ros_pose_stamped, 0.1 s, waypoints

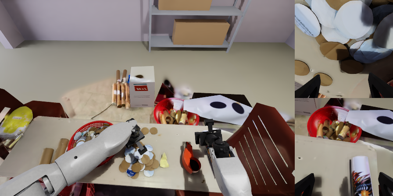R 587 -271 140, 77 -5 -63, 4 -99 13, 89. L 563 134 74, 15 2 -99, -59 81 -8, 66. Base. Camera 158 60 880, 69 0 -73, 0 -100 1
right_pose: {position: {x: 0.5873, y: -0.2711, z: 0.1403}, orientation: {x: 0.902, y: 0.047, z: 0.426, w: 0.050}}
right_gripper: {position: 0.0893}
left_pose: {position: {x: 0.5632, y: 0.1336, z: 0.0742}, orientation: {x: -0.311, y: 0.947, z: -0.015, w: 0.076}}
left_gripper: {position: 0.0662}
base: {forward: 0.0000, left: 0.0000, turn_left: 0.000}

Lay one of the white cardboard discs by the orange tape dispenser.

right_pose: {position: {x: 0.5878, y: -0.2712, z: 0.1408}, orientation: {x: 0.902, y: 0.047, z: 0.426, w: 0.050}}
left_pose: {position: {x: 0.5090, y: 0.1483, z: 0.0846}, orientation: {x: -0.281, y: 0.955, z: -0.004, w: 0.095}}
left_gripper: {position: 0.0675}
base: {forward: -0.0001, left: 0.0000, turn_left: 0.001}
